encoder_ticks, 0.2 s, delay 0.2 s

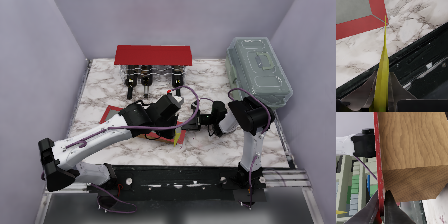R joints 19 120 33 74 -71 77, 243 -41 68, -1 100 -8, -1 -8 -100, 4. L joints -60 78 75 -53 -2 -36, 156 18 204, 31 -47 -83, -45 -84 30, 7. Camera -110 43 852, 49 -1 -87, -1 -100 0
2260,3415,2422,2888,1237,2928,4,1364,2938,2905,1446,2029,1638,7

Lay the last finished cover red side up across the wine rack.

2254,3417,2448,2952,1182,3003,0,1364,2938,2905,1446,2029,1638,0
